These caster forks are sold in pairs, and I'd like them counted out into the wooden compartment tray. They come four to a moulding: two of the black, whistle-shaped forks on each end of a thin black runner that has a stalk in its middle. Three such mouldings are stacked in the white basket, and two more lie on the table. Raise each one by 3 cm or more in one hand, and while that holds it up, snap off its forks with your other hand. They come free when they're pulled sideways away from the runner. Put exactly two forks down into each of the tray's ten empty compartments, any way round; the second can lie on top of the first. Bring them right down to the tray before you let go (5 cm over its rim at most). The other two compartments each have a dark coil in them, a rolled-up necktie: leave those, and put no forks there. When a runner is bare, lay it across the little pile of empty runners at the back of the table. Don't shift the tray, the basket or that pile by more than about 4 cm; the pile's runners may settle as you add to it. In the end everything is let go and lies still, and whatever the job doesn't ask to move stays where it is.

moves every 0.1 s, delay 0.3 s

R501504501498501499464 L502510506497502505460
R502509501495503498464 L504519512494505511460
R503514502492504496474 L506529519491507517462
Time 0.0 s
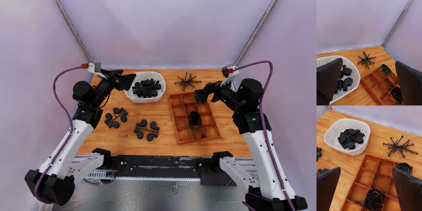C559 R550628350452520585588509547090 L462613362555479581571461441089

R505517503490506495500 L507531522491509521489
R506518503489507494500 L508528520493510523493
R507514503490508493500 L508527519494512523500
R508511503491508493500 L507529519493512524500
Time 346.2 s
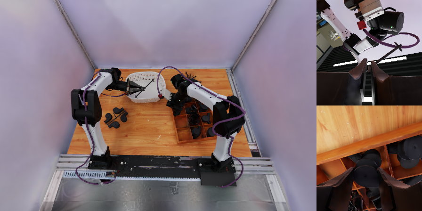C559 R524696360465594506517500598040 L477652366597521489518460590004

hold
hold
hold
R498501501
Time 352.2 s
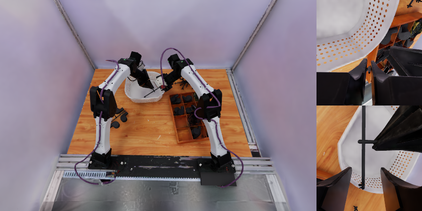C559 R497678390427568492446450568050 L487678391555581519579442521004

hold
hold
hold
hold
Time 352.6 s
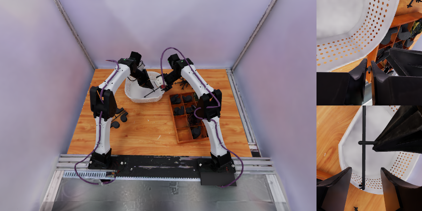C559 R497678390427567490446451568050 L487678391555581519579442521004

R501500499501500500473
R502501498501500500473
R502501498501500500460
R501497499502500501475
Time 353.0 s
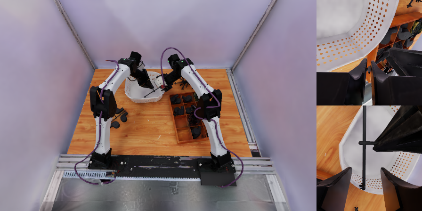C559 R497678390427567490446451568047 L487678391555581519578442521004

R500491502504500501483
R502492500503501500495
R502492500502501500495
R502492500502501500495
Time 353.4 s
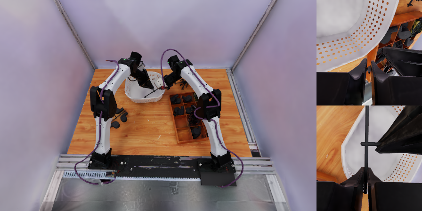C559 R497680389427567489445452568005 L487678390555581518579442521004

R501493501
R501493501
R501494501 L499500501500499500520
R501494501 L499501501500499501520
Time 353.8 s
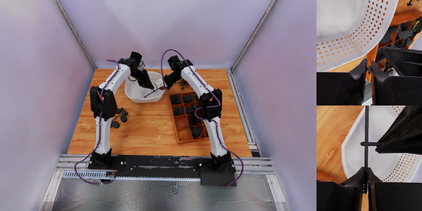C559 R497680389427567489446451568005 L487678390556581518578441521004

R500495500 L498501500500499501518
L498501500
R500503501 L498502500
R500506501 L498501500
